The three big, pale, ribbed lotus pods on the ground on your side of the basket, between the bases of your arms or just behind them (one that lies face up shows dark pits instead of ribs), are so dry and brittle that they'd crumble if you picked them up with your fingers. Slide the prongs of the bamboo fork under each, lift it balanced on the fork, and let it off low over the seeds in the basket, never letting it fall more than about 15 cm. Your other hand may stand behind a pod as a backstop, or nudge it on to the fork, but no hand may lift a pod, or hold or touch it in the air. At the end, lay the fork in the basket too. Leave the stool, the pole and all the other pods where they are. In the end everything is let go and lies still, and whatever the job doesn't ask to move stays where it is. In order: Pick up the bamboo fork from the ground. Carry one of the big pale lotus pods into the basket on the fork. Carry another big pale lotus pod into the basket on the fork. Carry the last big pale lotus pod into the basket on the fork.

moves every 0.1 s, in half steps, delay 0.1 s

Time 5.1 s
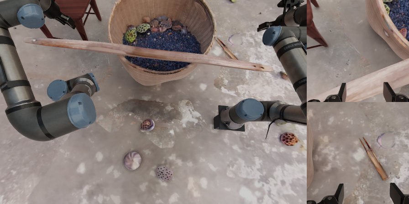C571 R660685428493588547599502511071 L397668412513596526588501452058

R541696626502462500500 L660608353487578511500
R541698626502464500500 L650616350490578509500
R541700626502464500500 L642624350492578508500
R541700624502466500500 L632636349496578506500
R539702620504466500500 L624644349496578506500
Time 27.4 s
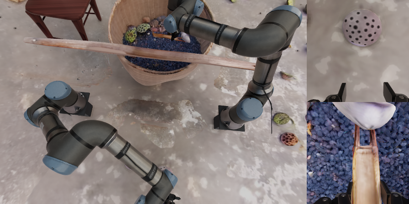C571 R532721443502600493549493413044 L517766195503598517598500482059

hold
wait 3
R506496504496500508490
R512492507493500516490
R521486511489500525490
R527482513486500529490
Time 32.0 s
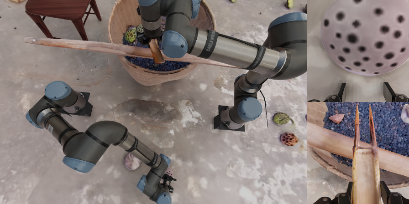C571 R503664380504598518596491528044 L518808210502599512597501477059

R579548365525386511490 L502492500
R577570374523386513490 L502494500
R574600384519386513490
R570622390517388513490
R569646398513388513490
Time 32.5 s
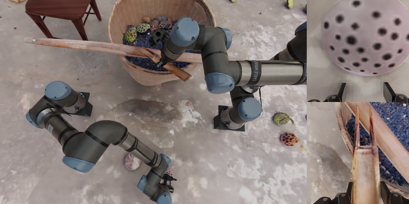C571 R516673358482595527560489579044 L519807210503599512597500477059

R567664404511390511490
R565680410507390510490
R566690416504392508490
R566696422504392508490
R566698426502394506490
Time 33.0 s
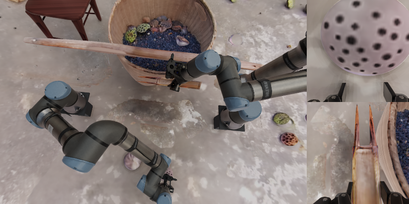C571 R524696345466592516513487598044 L519807210503599512597500477059

R566698430502394506490
R566696434500394506490
R562694434500396506490
R559692435500396506490
R552690429500398504490
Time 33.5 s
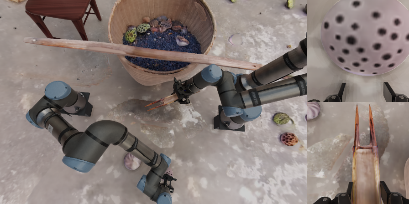C571 R534729333459591493455486588044 L519807210503599512597500477059

R548688425500398504490
R542688418498400504490
R537690410498402502490
R529688406498408502490
R523688405498416502490
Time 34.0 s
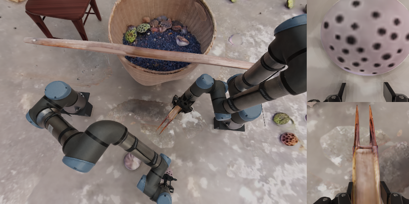C571 R540758321467590473417485553044 L519807210503599512597500477059

R517686409498428502490
R511682415498440500490
R506672424498458500490
R500660432498472500490
R494630424500484500490
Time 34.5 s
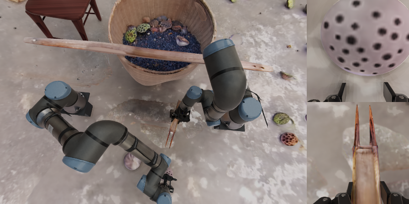C571 R541782309476590463405485526044 L519807210503599512597500477059

R489604416500490500490
R485572411
R483548407
R484530419
R486518431
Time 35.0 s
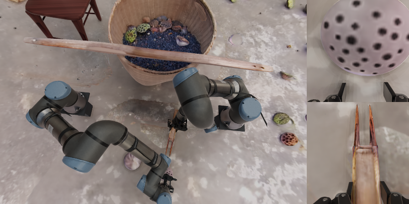C571 R539797297478590462403485520044 L519807210503599512597500477059

R489512453
R494508470
R497506484
R500504492
R500504496
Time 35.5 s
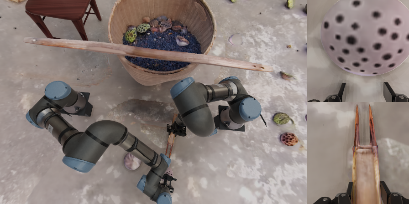C571 R538798290478590462403485520044 L519807210503599512597500477059

hold
hold
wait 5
R498502494 L502500502
R497504486502500500490 L504500506
R492508468 L507502510
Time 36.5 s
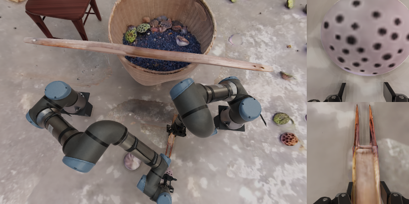C571 R538799289478590462403485520044 L519807210503599512597500477059

R489510455504500498490 L509502514
R487510443 L509502512
R486508435 L506500508
R484504429 L504500506
R482500427
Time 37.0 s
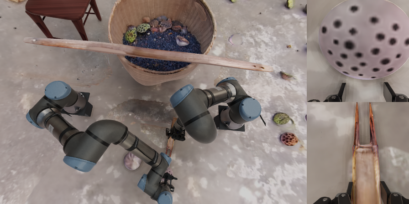C571 R536800282479591464403486520044 L520807211502599512597501477059

R482498425
R480498425
R482500427
R482500427
R482502429498500502490
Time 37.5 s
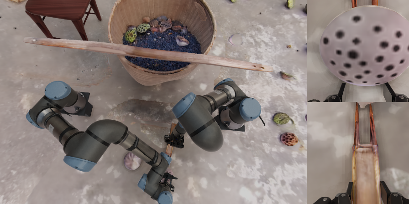C571 R534801271479591464403486520044 L520807212502599512597501477059

R482502431496500502490
R482502431
R482504433494500502490
R487506441
R487506449
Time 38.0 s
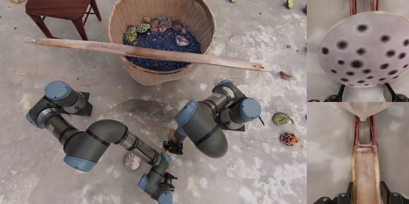C571 R531801261478590462403485520044 L520807212502599512597501477059

R492504468496500500490 L497496486498500500500
R497504484496502498490 L492496472496500500500
R502504504492502496490 L485486445492500500500
R507504516490502495490 L480478421490500503500
R508494530482502495490 L477450413490500503500
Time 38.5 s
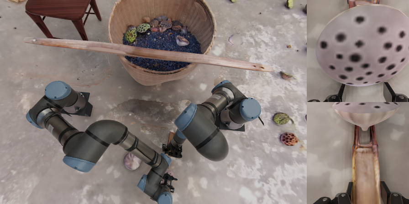C571 R530802257478589460403486521044 L519806209503599511597500477059

R510484538474500495490 L477426411492500502500
R510478540474500497490 L477404417
R510476536474500497490 L480380423
R507482526480500499490 L484386435
R505488518488500501490 L487398447
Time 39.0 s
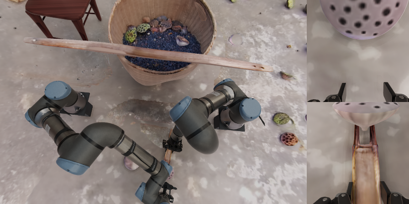C571 R532800262480584450403490523044 L516795197502600507597500477059

R503492510492500500490 L490428462
R502496506 L493454476
R502498502 L495474486
L498486492
L498492494
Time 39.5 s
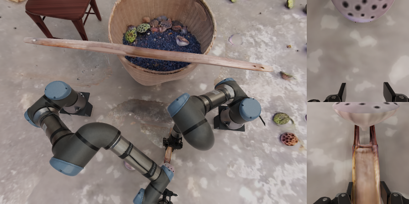C571 R532799264480582447403491523044 L515785192502600507597500477059

L500496496
L500496498
L500498498
hold
hold
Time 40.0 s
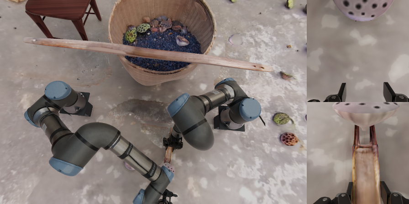C571 R532799264480582446403492523044 L515784191502600507597500476059

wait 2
R500488504 L489500511500508500500
R500476506500502500490 L477496519502514500500
R501452518500506500490 L456492538502528500500
R500432530500508500490 L439486553504540500500
R501400558500516500490 L412480577504556498500
R505376582500522500490 L391476594504568498500
R506356604500528500490 L376472609504578498500
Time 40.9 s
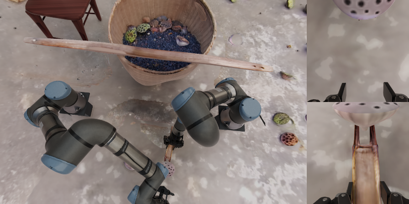C571 R532791267479582447404492526044 L508782197503600508592500461059

R509344620500532500490 L364470618504584498500
R509338632500534500490 L358470622504586496500
R512338638500536500490 L357468624504588496500
R512338640500538500490 L355470626504588496500
R512340640500538502490 L353470626504588496500
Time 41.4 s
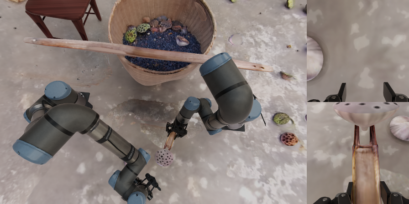C571 R533768285471582452409492541044 L488777214508599507567500426059

R512342638500540502490 L353470626504588496500
R512344638500540502490 L353470626504588494500
R509344636500540500490 L353470628502588494500
R509344636500540500490 L351470628502588494500
R507344634500540500490 L351470626502588494500
